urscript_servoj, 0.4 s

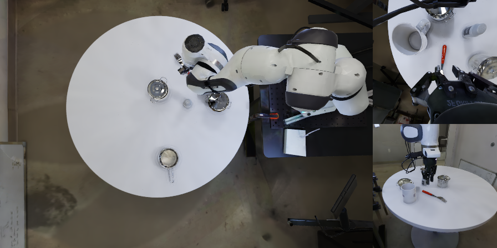R joints 19 29 -31 -128 30 152 18, 528 -136 107, 3 0 -100, 80 59 2, 44. Camera 548 218 1430, 0 -7 -100, -100 2 0
servoj([0.3350, 0.5008, -0.5473, -2.2360, 0.5294, 2.6527, 0.3154])
rq_move(128)

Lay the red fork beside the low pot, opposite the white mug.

servoj([0.3076, 0.5887, -0.5153, -2.1708, 0.5690, 2.6330, 0.3484])
rq_move(130)
